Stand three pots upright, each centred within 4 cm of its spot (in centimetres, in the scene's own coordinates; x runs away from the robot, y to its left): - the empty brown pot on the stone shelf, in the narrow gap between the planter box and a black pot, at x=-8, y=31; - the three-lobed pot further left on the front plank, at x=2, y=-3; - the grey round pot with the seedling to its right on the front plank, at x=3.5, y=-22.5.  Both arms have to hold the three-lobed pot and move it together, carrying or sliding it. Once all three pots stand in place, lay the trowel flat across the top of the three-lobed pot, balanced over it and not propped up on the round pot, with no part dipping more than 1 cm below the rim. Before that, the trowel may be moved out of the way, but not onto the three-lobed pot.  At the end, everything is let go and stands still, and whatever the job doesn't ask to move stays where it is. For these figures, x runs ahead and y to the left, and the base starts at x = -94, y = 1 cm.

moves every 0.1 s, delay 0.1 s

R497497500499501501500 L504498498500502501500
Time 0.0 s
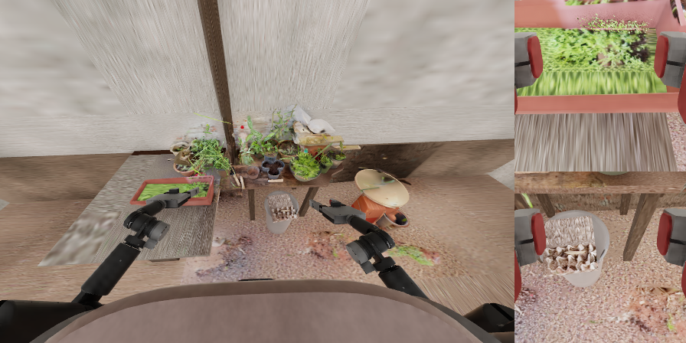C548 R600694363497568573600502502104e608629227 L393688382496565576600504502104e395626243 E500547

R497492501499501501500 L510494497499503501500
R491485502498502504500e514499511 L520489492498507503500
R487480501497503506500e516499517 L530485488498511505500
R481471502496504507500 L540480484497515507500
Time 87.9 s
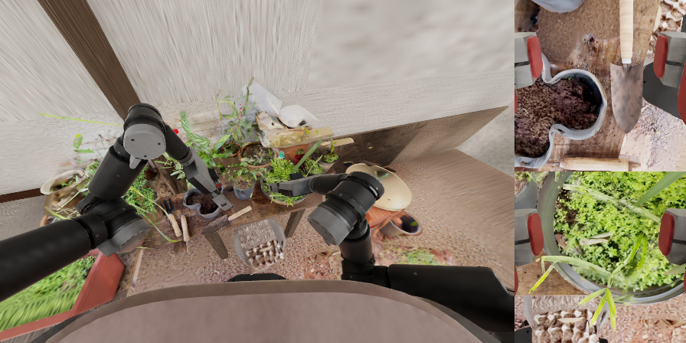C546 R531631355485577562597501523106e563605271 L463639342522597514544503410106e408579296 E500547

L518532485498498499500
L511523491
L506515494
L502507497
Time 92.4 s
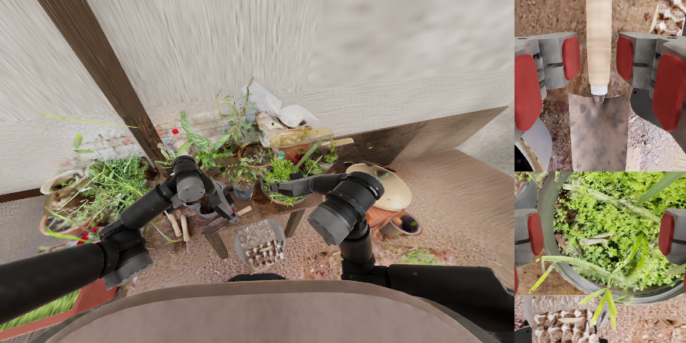C546 R531631355485577562597501523106e563605271 L472671337523597511547500412040e410597286 E500547

hold
hold
hold
hold
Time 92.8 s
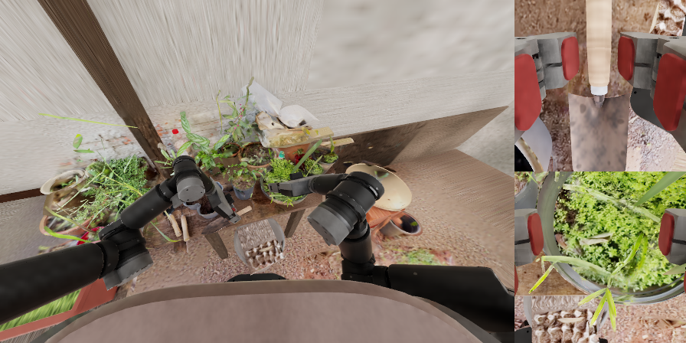C546 R531631355485577562597501523106e563605271 L472671337523597511547500412041e410597286 E500547

hold
hold
hold
hold
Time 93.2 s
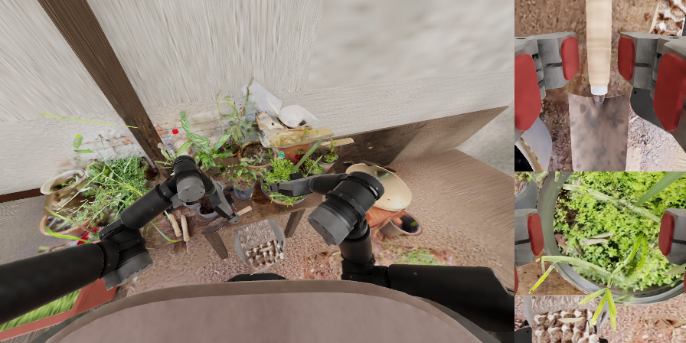C546 R531631355485577562597501523106e563605271 L472671337523597511547500412040e410597286 E500547

hold
hold
hold
hold
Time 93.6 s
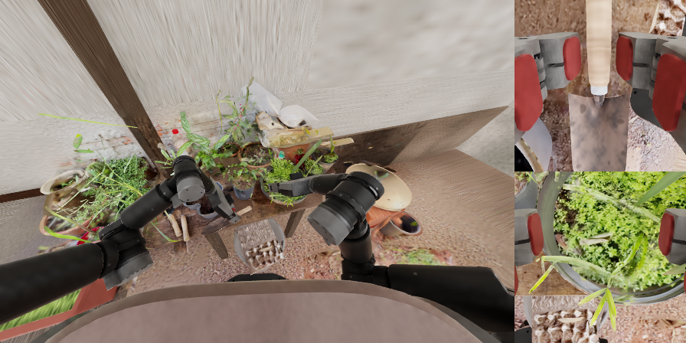C546 R531631355485577562597501523106e563605271 L472671337523597511547500412040e410597286 E500547

hold
hold
hold
hold
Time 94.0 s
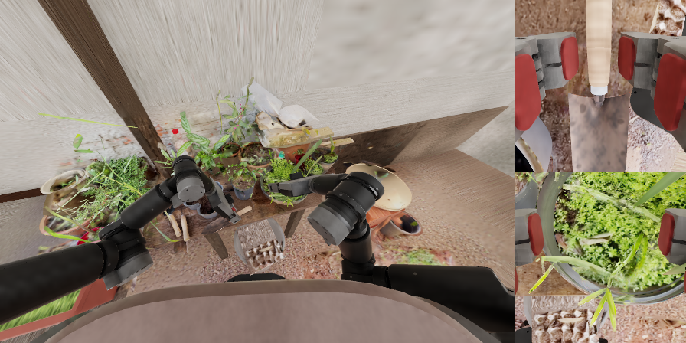C546 R531631355485577562597501523106e563605271 L472671337523597511547500412041e410597286 E500547

hold
hold
hold
hold
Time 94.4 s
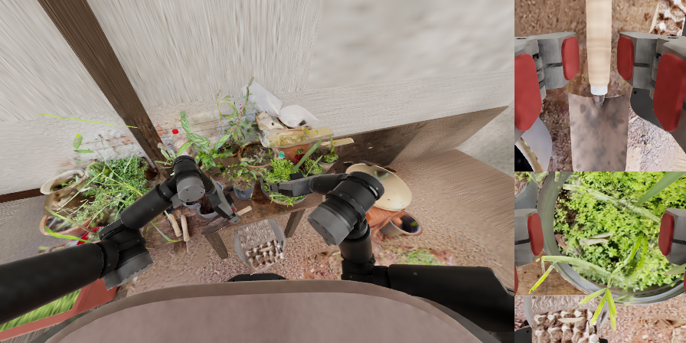C546 R531631355485577562597501523106e563605271 L472671337523597511547500412040e410597286 E500547

hold
hold
hold
hold
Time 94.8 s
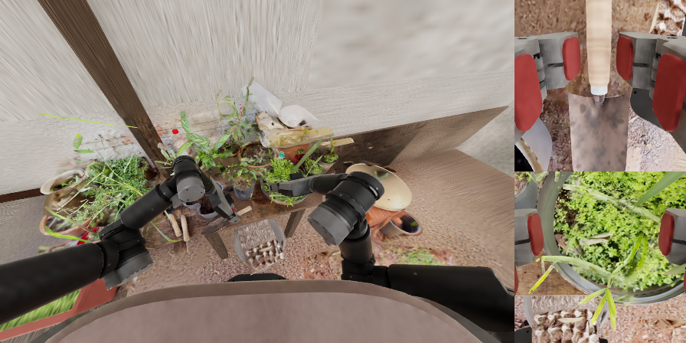C546 R531631355485577562597501523106e563605271 L472671337523597511547500412040e410597286 E500547

hold
hold
hold
hold
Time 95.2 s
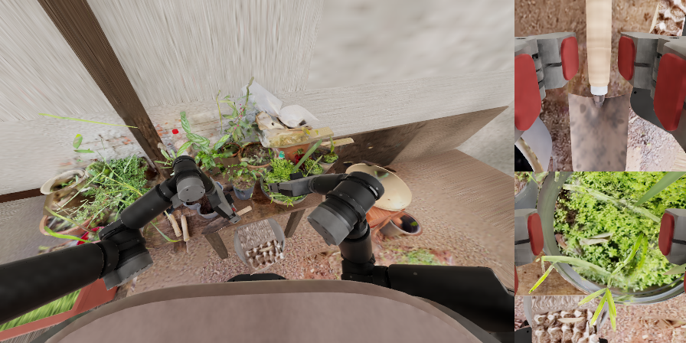C546 R531631355485577562597501523106e563605271 L472671337523597511547500412041e410597286 E500547

hold
hold
hold
hold
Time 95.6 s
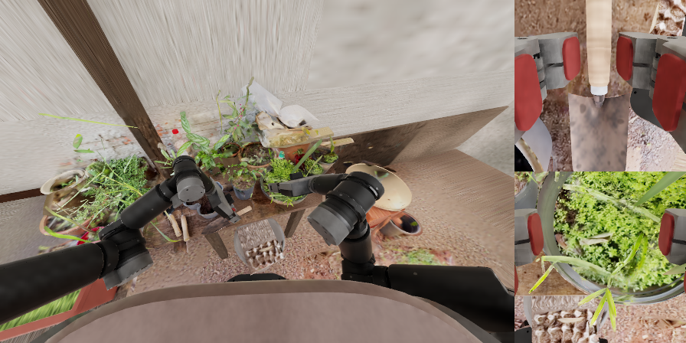C546 R531631355485577562597501523106e563605271 L472671337523597511547500412039e410597286 E500547

hold
hold
hold
hold
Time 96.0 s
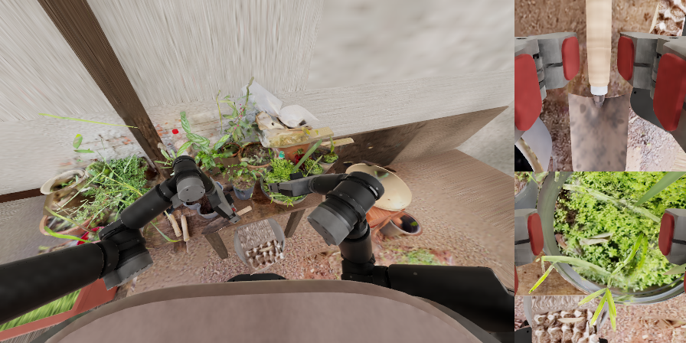C546 R531631355485577562597501523106e563605271 L472671337523597511547500412040e410597286 E500547

hold
hold
hold
hold
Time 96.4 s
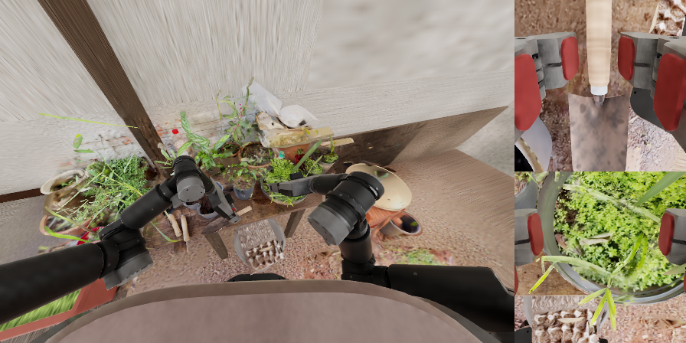C546 R531631355485577562597501523106e563605271 L472671337523597511547500412040e410597286 E500547

hold
hold
hold
hold
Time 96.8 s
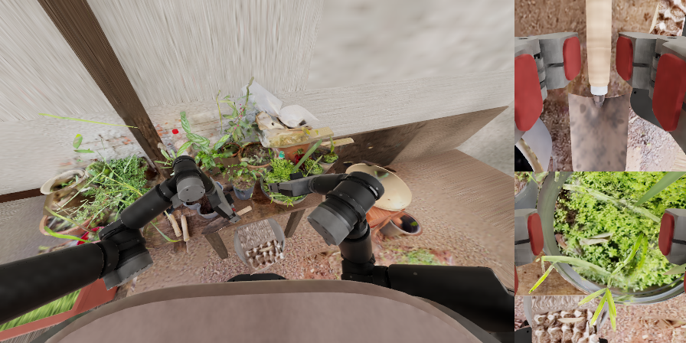C546 R531631355485577562597501523106e563605271 L472671337523597511547500412040e410597286 E500547

hold
hold
hold
hold
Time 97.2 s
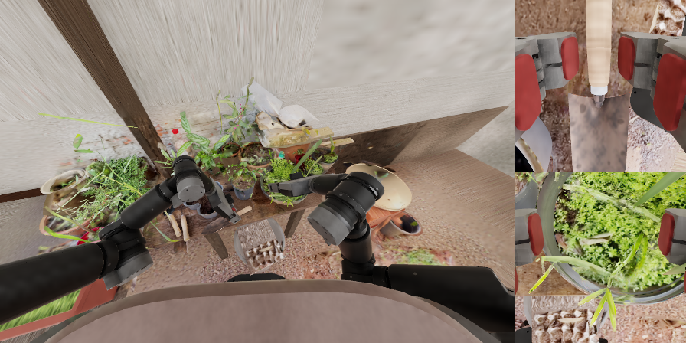C546 R531631355485577562597501523106e563605271 L472671337523597511547500412042e410597286 E500547

hold
hold
hold
hold
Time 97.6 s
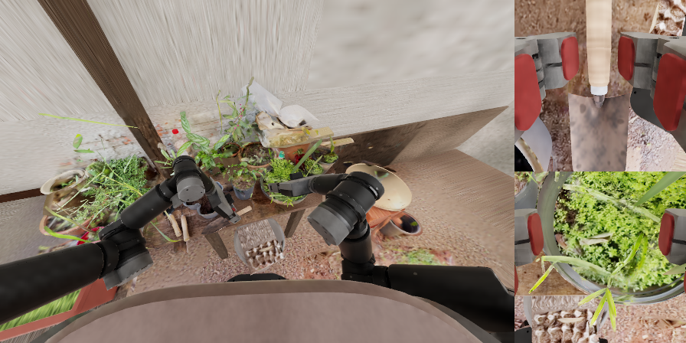C546 R531631355485577562597501523106e563605271 L472671337523597511547500412040e410597286 E500547

hold
hold
hold
hold
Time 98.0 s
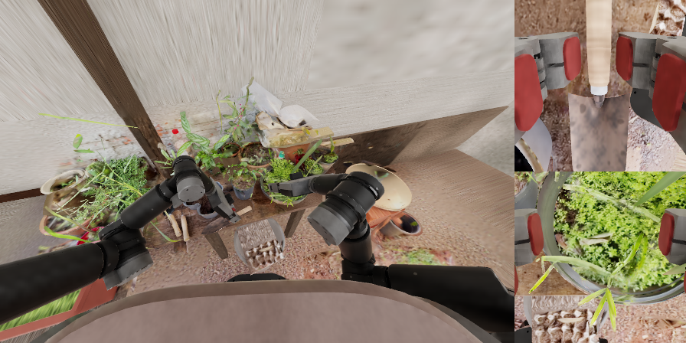C546 R531631355485577562597501523106e563605271 L472671337523597511547500412040e410597286 E500547

hold
hold
hold
hold
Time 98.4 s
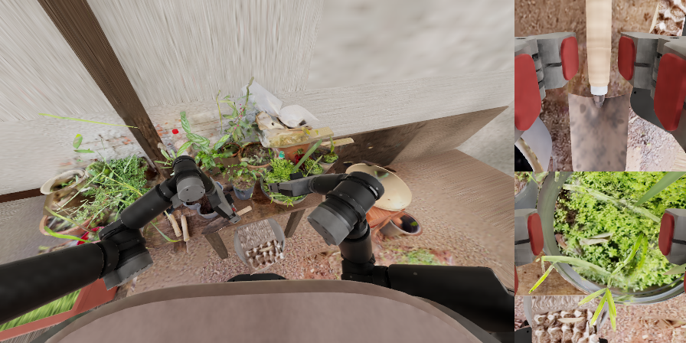C546 R531631355485577562597501523106e563605271 L472671337523597511547500412042e410597286 E500547

hold
hold
hold
hold
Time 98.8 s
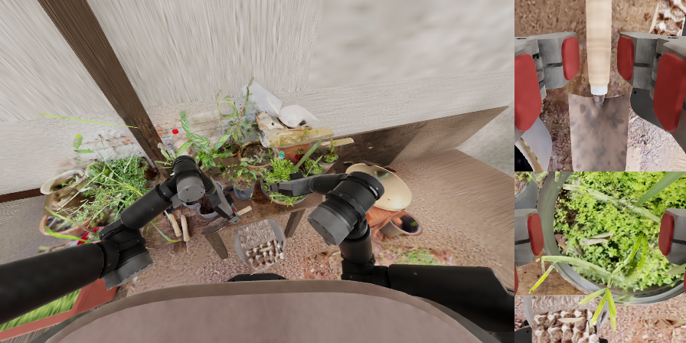C546 R531631355485577562597501523106e563605271 L472671337523597511547500412039e410597286 E500547

hold
hold
hold
hold
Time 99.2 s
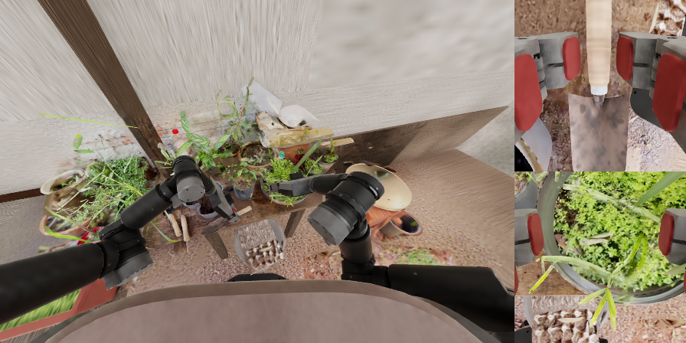C546 R531631355485577562597501523106e563605271 L472671337523597511547500412040e410597286 E500547

hold
hold
hold
hold
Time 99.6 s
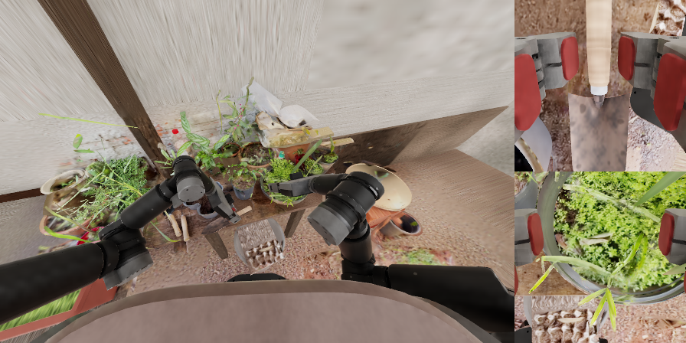C546 R531631355485577562597501523106e563605271 L472671337523597511547500412041e410597286 E500547

hold
hold
hold
hold
